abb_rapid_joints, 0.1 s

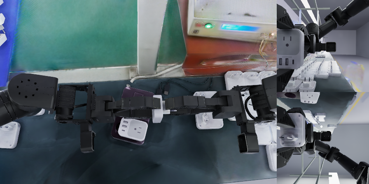R joints -78 -68 112 -100 50 -41 -45, 318 -77 195, 0 100 0, 0 0 100, 45. L joints 115 127 87 -104 -38 -33 22, 320 -56 177, 0 -100 0, -1 0 -100, 82. Camera 168 3 757, 32 -1 -95, -3 -100 0
T_ROB_R: MoveAbsJ [-78.1,-68.0,111.6,-100.4,49.8,-41.5,-45.2], vmax, fine, tool0;
T_ROB_R: g_MoveTo 45.5;
T_ROB_L: MoveAbsJ [115.0,126.5,86.8,-103.9,-38.4,-32.5,22.3], vmax, fine, tool0;
T_ROB_L: g_MoveTo 81.9;

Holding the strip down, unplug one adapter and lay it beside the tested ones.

T_ROB_R: MoveAbsJ [-78.2,-68.1,111.6,-100.4,49.7,-41.5,-45.1], vmax, fine, tool0;
T_ROB_R: g_MoveTo 0.4;
T_ROB_L: g_MoveTo 40.3;
